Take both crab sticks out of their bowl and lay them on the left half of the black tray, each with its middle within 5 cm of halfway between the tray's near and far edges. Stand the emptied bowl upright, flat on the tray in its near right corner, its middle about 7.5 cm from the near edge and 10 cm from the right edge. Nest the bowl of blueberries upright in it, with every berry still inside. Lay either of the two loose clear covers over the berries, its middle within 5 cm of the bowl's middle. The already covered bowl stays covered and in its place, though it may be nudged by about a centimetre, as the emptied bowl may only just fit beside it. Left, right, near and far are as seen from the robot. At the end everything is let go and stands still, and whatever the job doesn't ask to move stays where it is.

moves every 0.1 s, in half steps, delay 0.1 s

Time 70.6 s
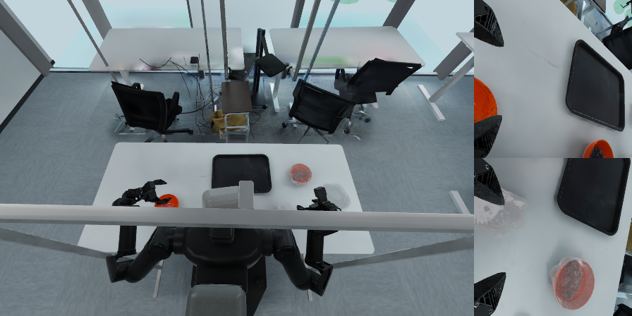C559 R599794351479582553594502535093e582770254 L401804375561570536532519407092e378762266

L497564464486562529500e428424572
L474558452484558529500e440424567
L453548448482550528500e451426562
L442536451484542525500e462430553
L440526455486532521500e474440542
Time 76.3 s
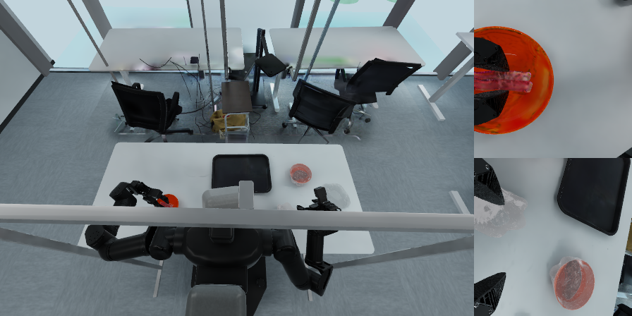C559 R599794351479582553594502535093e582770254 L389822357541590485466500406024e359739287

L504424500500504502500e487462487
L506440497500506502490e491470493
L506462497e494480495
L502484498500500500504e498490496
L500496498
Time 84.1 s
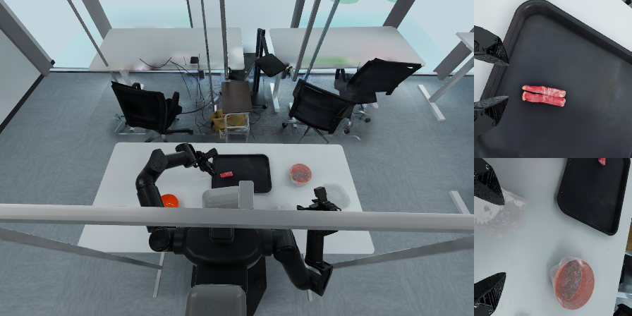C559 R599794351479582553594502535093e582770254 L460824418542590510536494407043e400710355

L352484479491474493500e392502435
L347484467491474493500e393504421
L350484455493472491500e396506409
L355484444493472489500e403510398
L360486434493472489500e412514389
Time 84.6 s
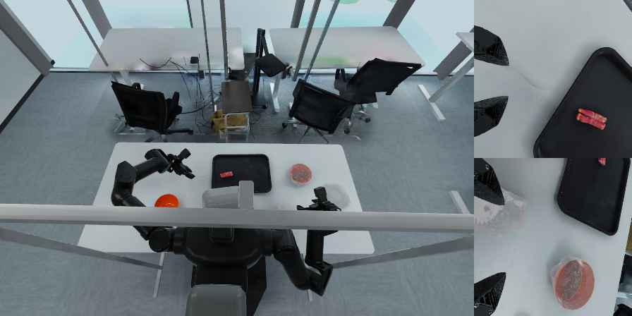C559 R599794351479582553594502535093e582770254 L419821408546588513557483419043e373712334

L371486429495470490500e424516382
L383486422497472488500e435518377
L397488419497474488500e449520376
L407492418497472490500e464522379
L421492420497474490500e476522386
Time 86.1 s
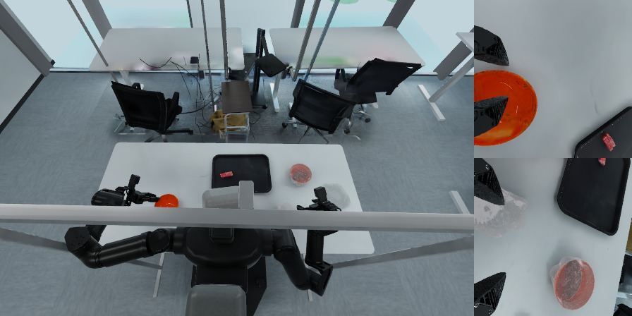C559 R599794351479582553594502535093e582770254 L376817369551581530581467451043e355721279

hold
L500522502e499500514
L499560506e497500538
L494572503e498500546
L491546491e498500528
L494514495
hold
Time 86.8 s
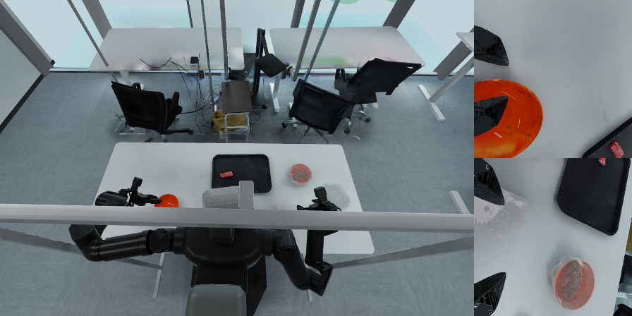C559 R599794351479582553594502535093e582770254 L375827370551581530581467451043e355721284

hold
hold
hold
L500500502500500500460
L500500502500500500460
L500500500500500500465
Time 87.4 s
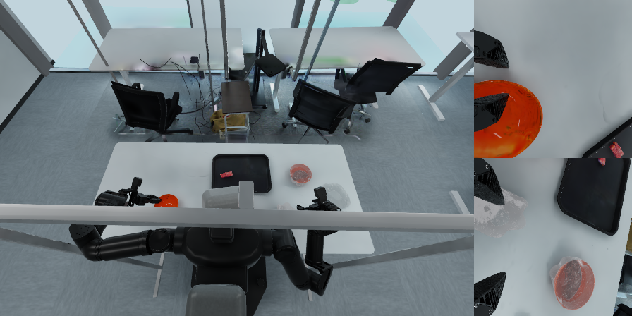C559 R599794351479582553594502535093e582770254 L375827370551581530581467451016e355721285

L500502498500500500484
hold
hold
hold
L500490498
L500478498
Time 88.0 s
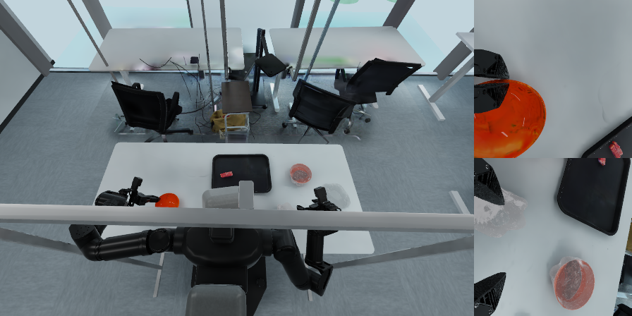C559 R599794351479582553594502535093e582770254 L375826370551581530581467451003e355721284

L500474502
L505468508
L505466508
L505468508
L503480508
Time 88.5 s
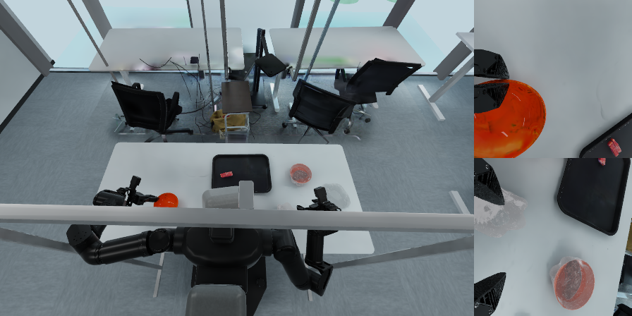C559 R599794351479582553594502535093e582770254 L375821369551581529581467451003e355721281

L503490506
L502494504
L502494504
L503494506
L502496504
L502496502
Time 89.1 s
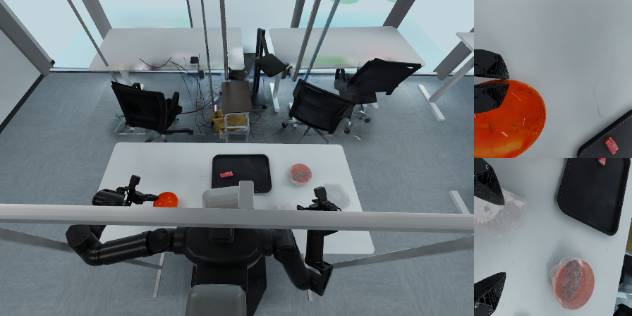C559 R599794351479582553594502535093e582770254 L375820370551581530581467451003e355721280

hold
hold
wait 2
L503500506e499498506
L510496523502500500497e498496518
L520492548504502504497e497490538
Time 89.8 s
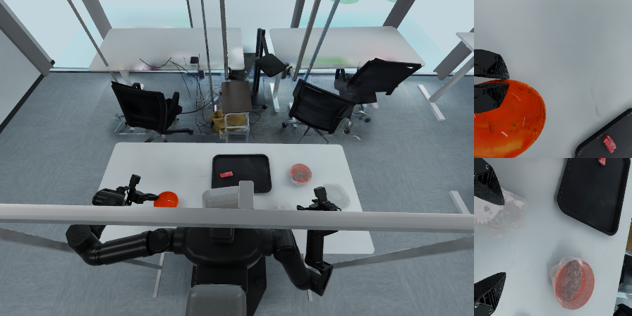C559 R599794351479582553594502535093e582770254 L376819372551580530581467451003e355720284

L534488571506504505497e497486556
L552482592510506505497e500482574
L569480606512506503497e506480590
L590480615510508503497e515482603
L615482621510508503497e524484616
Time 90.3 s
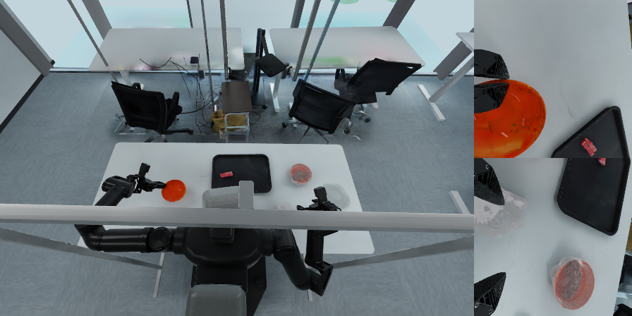C559 R599794351479582553594502535093e582770254 L390814395550579536580474446003e357717302

L639480625512506501497e537484623
L659482617510506501497e551486624
L677488603508504499497e565492625
L698494587506504497497e579498622
L710500566504502496497e590504615
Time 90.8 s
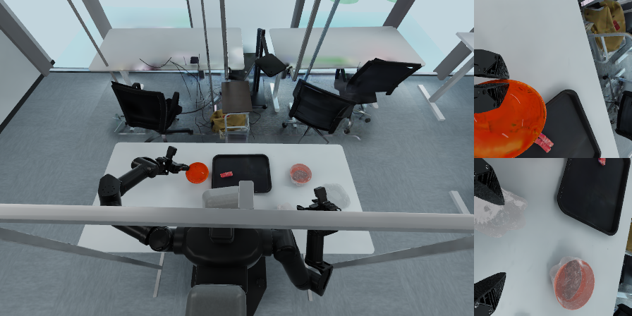C559 R599794351479582553594502535093e582770254 L426810422551576541579478443003e368714328

L719504544e601510604
L720510517498502496497e610514593
L718512495494500495497e615516580
L707514476490498497497e616518566
L693516459490500499497e615520552
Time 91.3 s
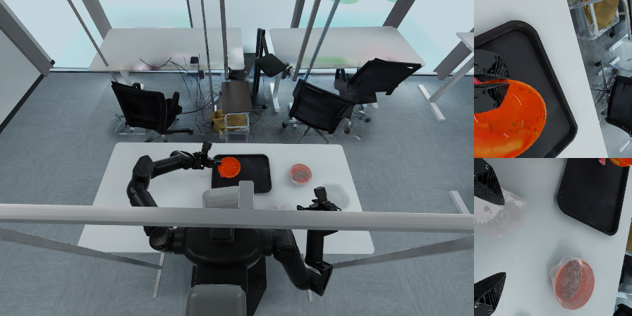C559 R599794351479582553594502535093e582770254 L479811429553575540579474445003e393716352

L676516447490500499497e608520539
L653516439488500499497e597520528
L627516437490500501497e584518519
L602512445492498501497e569514512
L572510456492500501497e553510506
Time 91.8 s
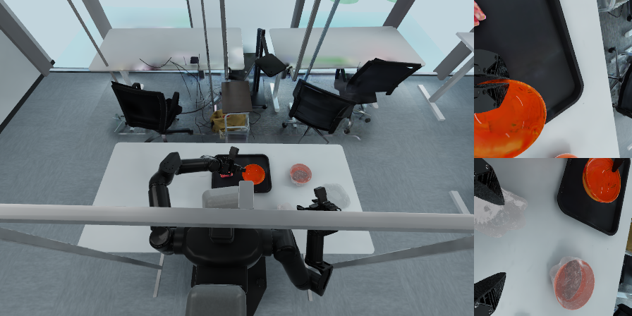C559 R599794351479582553594502535093e582770254 L520815414552579533580468450003e417721361

L542506474e530506503
L515502493e512504501
hold
hold
hold
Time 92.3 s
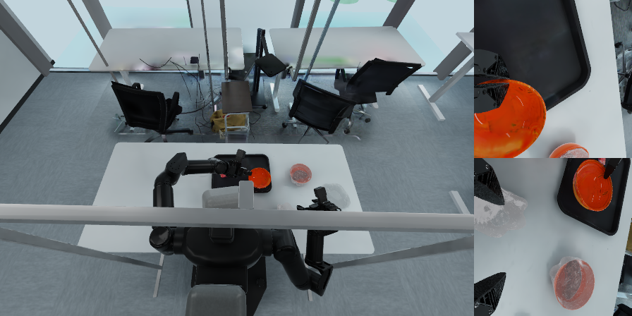C559 R599794351479582553594502535093e582770254 L525815411552579532580467450003e423723361

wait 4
L496520500e504512500
L490558501e506532496
L486572495e507538493
L489548491e504522496
L498514496
hold
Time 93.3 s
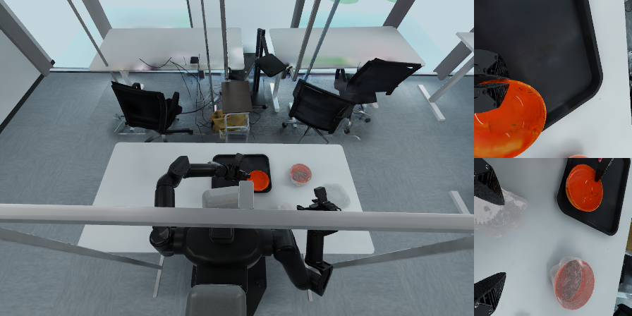C559 R599794351479582553594502535093e582770254 L524825411552579532580468450003e424727360

hold
hold
L498500500500500500540
L498498502500500500540
L494488503500500500535
L492476505500500500517
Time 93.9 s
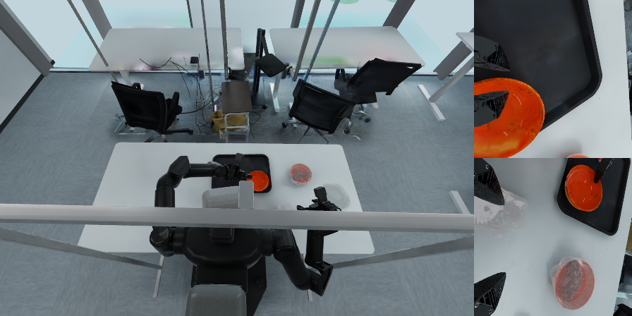C559 R599794351479582553594502535093e582770254 L524824411552579532580467450039e424727360

L494480503500500500505
L496478502e486500499
L494476501e484500497
L496482502
L498494498
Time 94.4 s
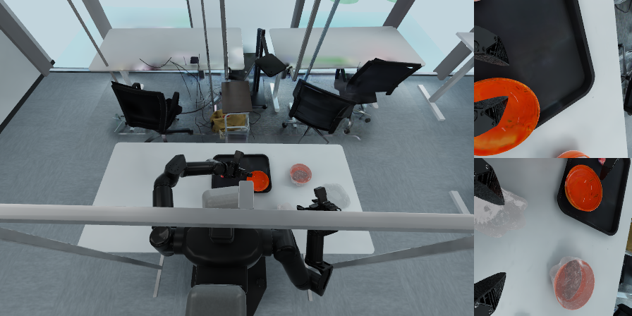C559 R599794351479582553594502535093e582770254 L522819412552579532580467450044e421725360

hold
hold
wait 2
L500492500
L500484500
L500480500
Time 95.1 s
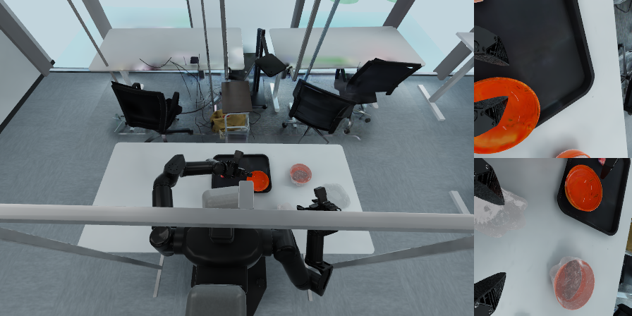C559 R599794351479582553594502535093e582770254 L522817412552579532580467450044e420725360

L500480500
L500488500
L500496500
L500500500
hold
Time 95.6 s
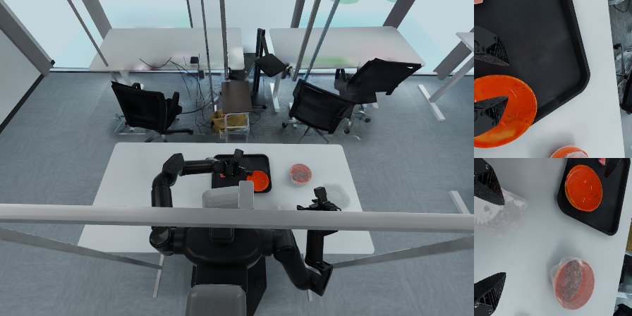C559 R599794351479582553594502535093e582770254 L522815412552579532580467450044e417722360

L494502478500508502500e490496499
L474506426497526506500e463486495
L444510358491548509500e435474490
L412510315485562513500e414468481
L389506305485562515500e412466475
L395498332487552513500e423470472
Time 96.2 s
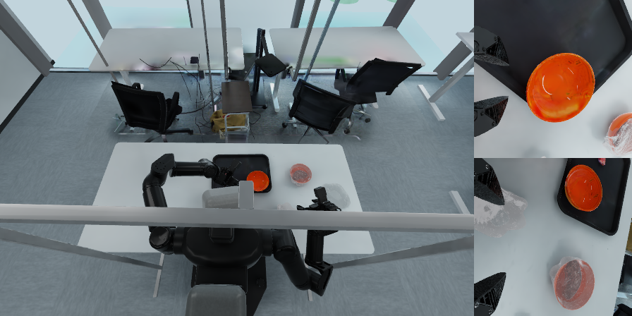C559 R599794351479582553594502535093e582770254 L506817377552585503556468423044e406718358

L424496388491534509500e450480480
L468496455496514502500e479492490
L493498493
hold
hold
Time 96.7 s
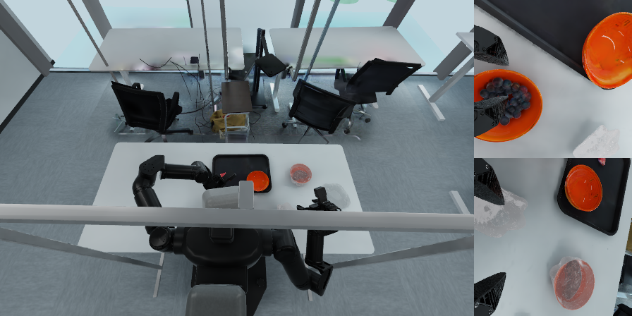C559 R599794351479582553594502535093e582770254 L497816363549587492545467417044e398716355

hold
L498522502e504512502
L497562508e512534503
L494574504e514542503
L494546497e508526501
L500514496
hold
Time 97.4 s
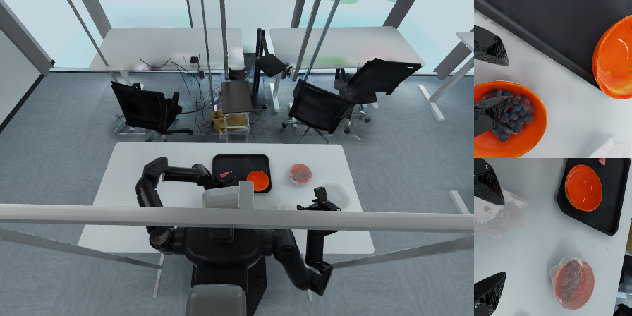C559 R599794351479582553594502535093e582770254 L496826365548587492545467417044e399720355

hold
hold
L502502498500500500460
L500500500500500500460
L500500500500500500465
L500500500500500500484
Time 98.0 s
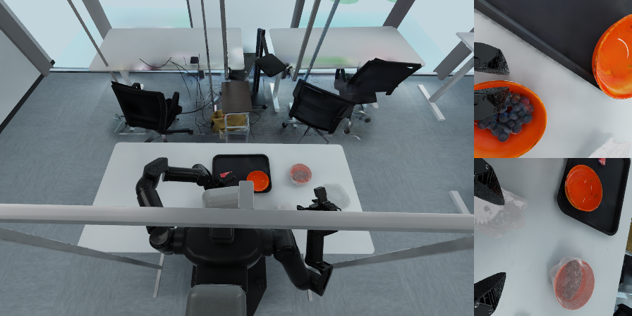C559 R599794351479582553594502535093e582770254 L496826364549587492545467417003e399719355

hold
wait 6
L500464504e494480499
L500396504e482442496
L504372504e477428492
L509420509e488456495
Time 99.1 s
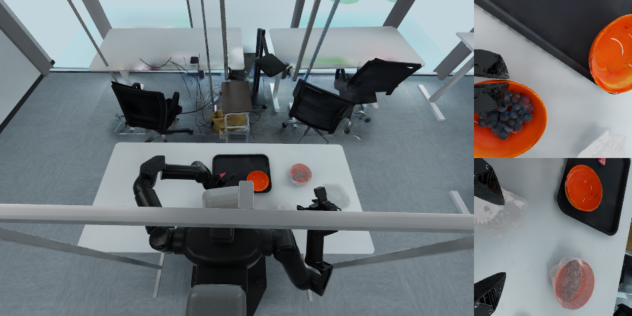C559 R599794351479582553594502535093e582770254 L496815364548587491546466418003e398715355

L502478502
hold
hold
hold
hold
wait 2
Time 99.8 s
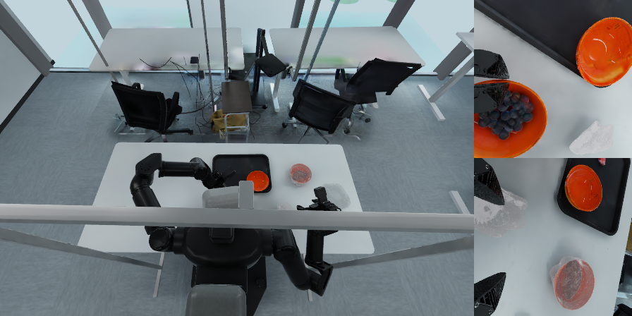C559 R599794351479582553594502535093e582770254 L496809364549587492545467417003e397711355

hold
L511496513500494498497e506502503
L540492551504478496497e523508510
L577488602507460493497e546516520
L596484632505444494497e565526527
L593484647504434496497e576532526
L578488638498430498497e578532521
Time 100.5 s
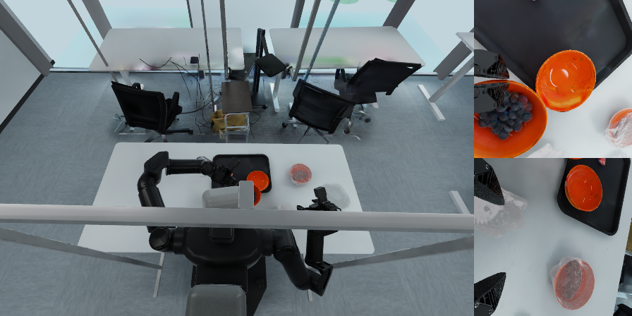C559 R599794351479582553594502535093e582770254 L513806390550585515573468440003e407714358

L556496614492434501497e574532516
L535504581490448503497e559528509
L518504545492468503497e539518505
L510502517498486500498e516508501
L504500506
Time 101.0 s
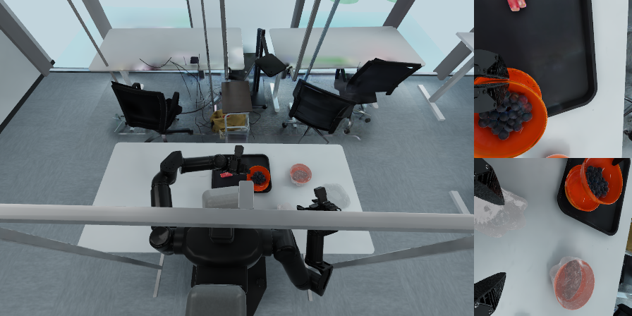C559 R599794351479582553594502535093e582770254 L520806407540587527590467473003e420720361

hold
hold
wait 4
L500532502e508516499
L502588500e522542496
L497608494e526552494
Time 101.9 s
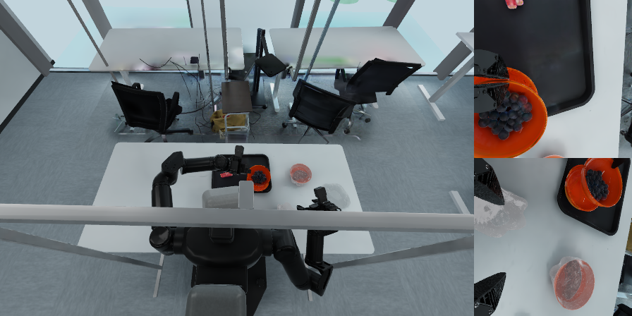C559 R599794351479582553594502535093e582770254 L522809408541587529590466474003e421721361

L495568490e514532497
L498516498
L502496504
L502496502
L502496504
L502496502
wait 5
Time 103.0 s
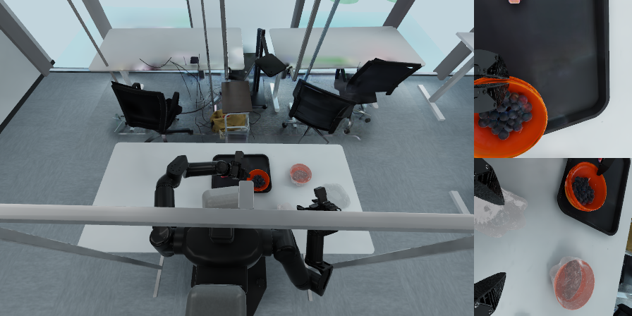C559 R599794351479582553594502535093e582770254 L521821407540587528591467474003e424727360

hold
L498500500498500500540
L496500502498500500540
L494490503500500500535
L492480501500500500517
L494484501500500502505
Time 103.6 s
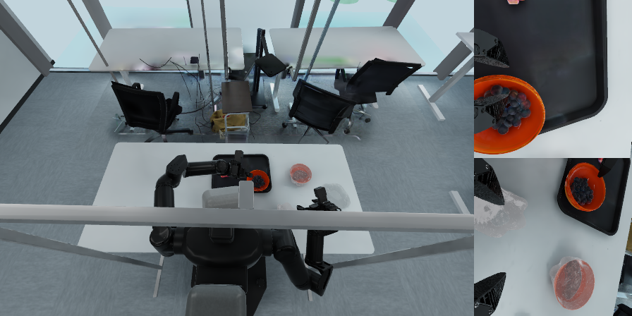C559 R599794351479582553594502535093e582770254 L521819408540587528590466474041e423726360

L492484501
L492480497e486500499
L494484499e488504497
L498496498
L497506492
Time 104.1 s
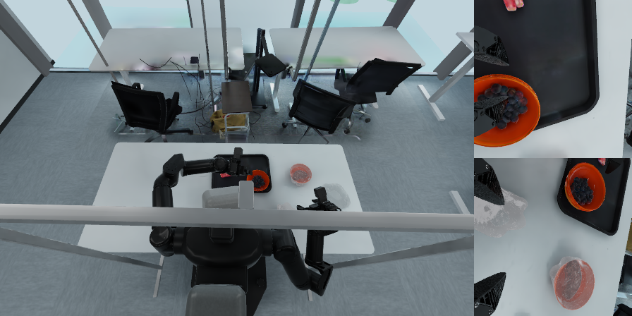C559 R599794351479582553594502535093e582770254 L520813409540587529591467474044e421725360

L497508494
L497508494
L498506496
hold
hold
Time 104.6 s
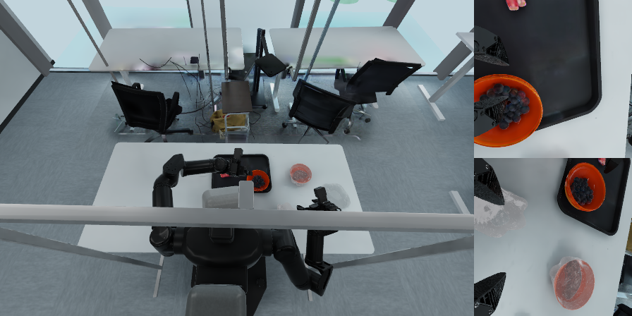C559 R599794351479582553594502535093e582770254 L520814408540587528591467474044e419725360

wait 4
L490500503e492498499
L465498509e472494496
L429496516502502502500e445488493
L395490521e420480485
L369486517502500502500e402474476
L350484511502500504500e388472463
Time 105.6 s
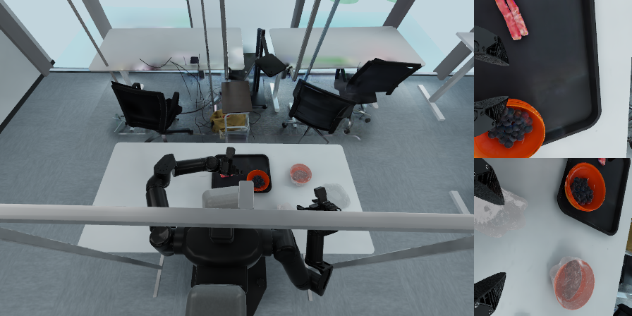C559 R599794351479582553594502535093e582770254 L504814410539588528591468472044e408723358

L341482498e381472450
L340478482e380472434
L343478467e383472420
L354476454e392476411
L371476443498498498500e405482404
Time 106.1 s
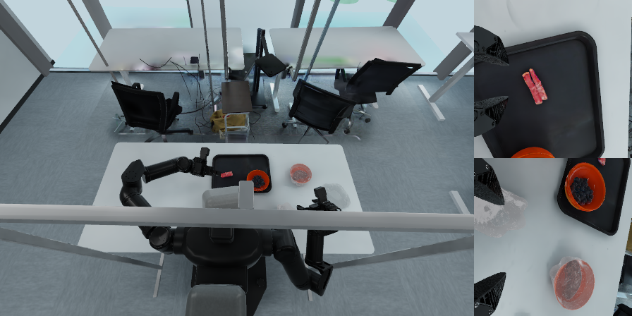C559 R599794351479582553594502535093e582770254 L461810404538588528591470472044e379716341

L392476439e420488405
L415480441500496496500e436492409
L435482447499498494500e451494420
L454486458e467498439
L476490478e481500464
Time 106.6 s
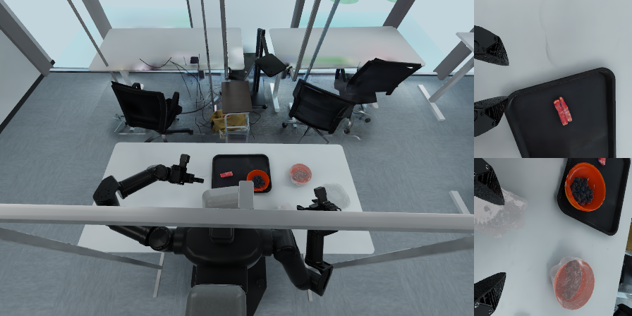C559 R599794351479582553594502535093e582770254 L440806390539588527591468474044e363714322

L493492493e493498485
L502494500
L502496500
L502496500
L502496502
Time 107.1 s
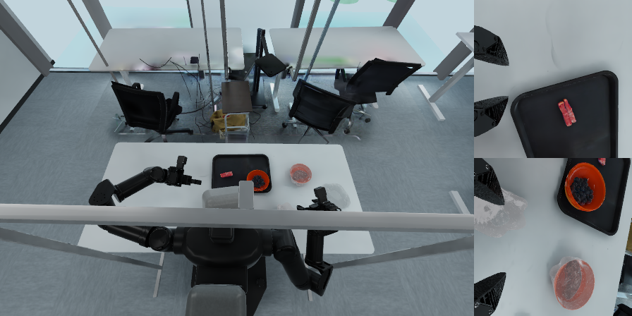C559 R599794351479582553594502535093e582770255 L439806389540588527591467474044e361714318

L502496504
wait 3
R506502503e500500502
R525508512500506500500e503504512
R552514526502514498500e506506524
R577522538504520496500e509508533
R594528544504522498500e514510543
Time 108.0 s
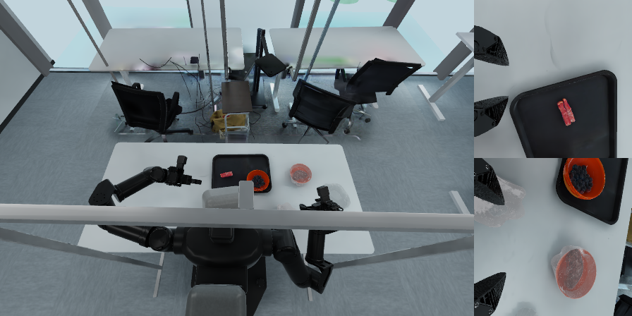C559 R606796355484582554596500528093e583771258 L439805389540588527591467473044e361714318

R608534547504526500500e517510553
R621536548504530500500e517508561
R626540545502532498500e520504567
R628540541502534498500e520502569
R622542538502534502500e520498569
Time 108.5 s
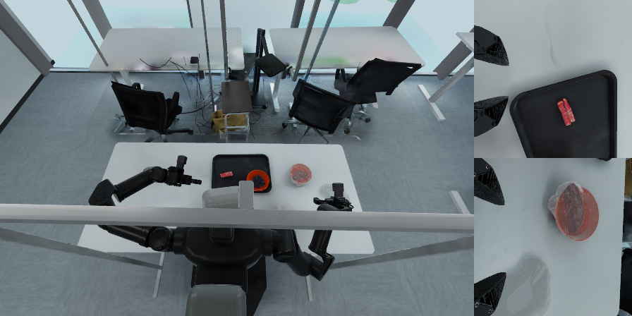C559 R636806365501581558600497503093e586773271 L439805389540588527591467473044e361714318

R613544530502532502500e520494569
R604544523500530502500e518490565
R590542518498528504500e517488561
R576538516498526504500e517484557
R561534511500522504500e512486547
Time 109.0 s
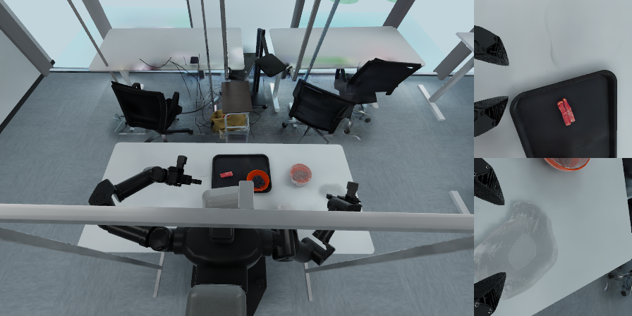C559 R665818371517582555596498473093e591771287 L439805389540588527591467473044e361714318

R547530506500518504500e509488537
R532520503500514504500e508488527
R518508504500508502500e508492517
R508502503e503496508
R502500502
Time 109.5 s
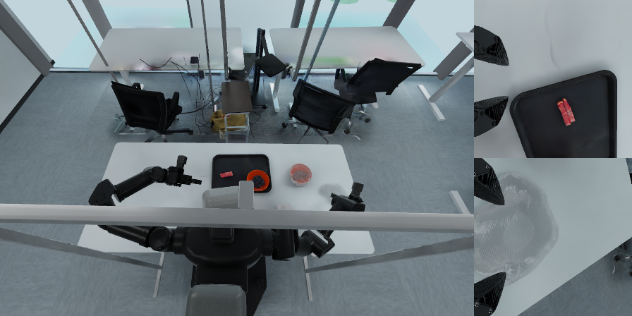C559 R672823372521582553593500463093e593768294 L439805389540588527591467473044e361714318

R502498502
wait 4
R508504505
R515510509500496500500
R517510509
R515510507
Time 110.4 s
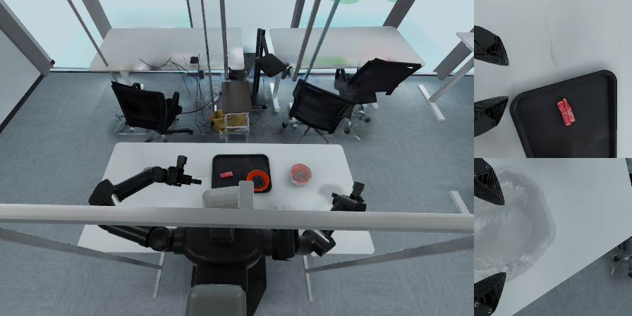C559 R674824373520582553593500465093e594767295 L439805389540588527591467473044e361714318

R513510507
R511510507500498500500
R510510505
R510508503
R508508503
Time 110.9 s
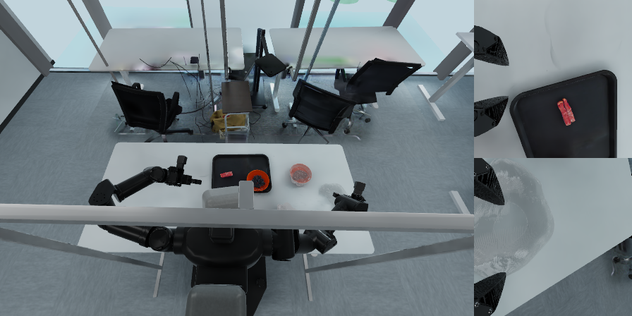C559 R677826374520582553594500466093e596765298 L439805389540588527591467473044e361714318

R508506505500498500500
R506506505
R506506503
R506506503
R504502502
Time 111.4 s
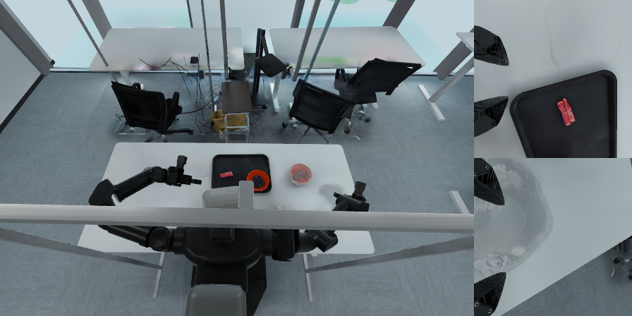C559 R679828375519582553594500467093e597763299 L439805389540588527591467473044e361714318

R502502500
R500504500
R500506500
R500508500
R500508500
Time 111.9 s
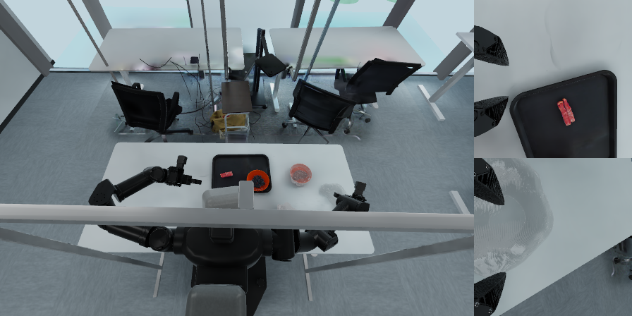C559 R680829375519582553594500467093e598763300 L439805389540588527591467473044e361714318

R498508500
R498508502
R498510502
R498510500
R498510500
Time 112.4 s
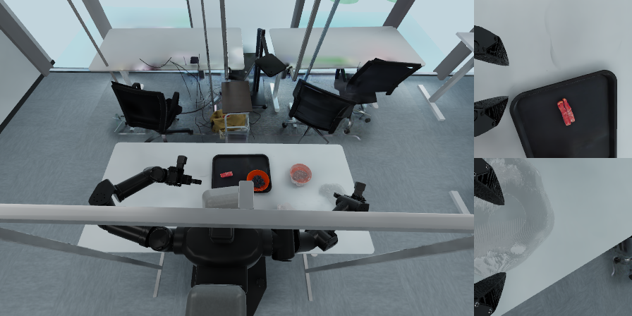C559 R680830376519582553594499466093e598763300 L439805389540588527591467473044e361714318

R498508500
R496504500
R496502502
hold
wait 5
R500500500500500500460
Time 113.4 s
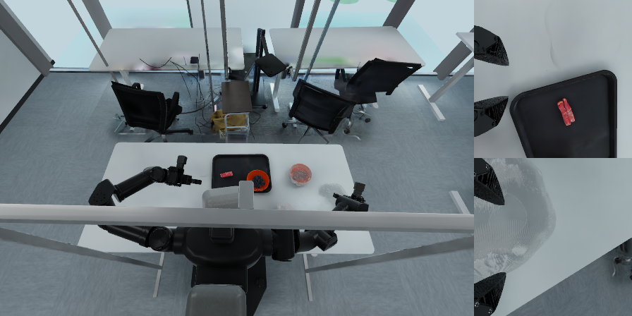C559 R680831376519582553594500466093e597763300 L439805389540588527591467473044e361714318

R500500500500500500460
R500500500500500500460
R500500500500500500460
R500500500500500500460
R500500500500500500460
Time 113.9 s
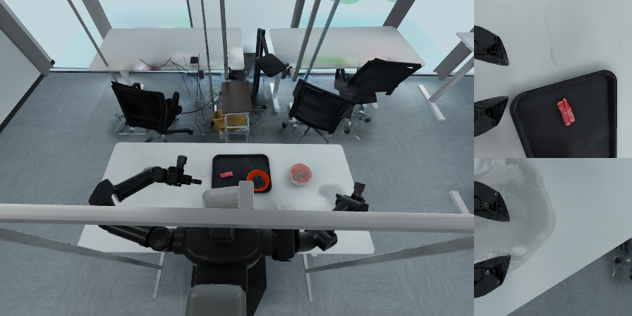C559 R680831376519582553594500466042e597763300 L439805389540588527591467473044e361714318

R500500500500500500464
R500500500500500500478
R500500500500500500492
hold
hold
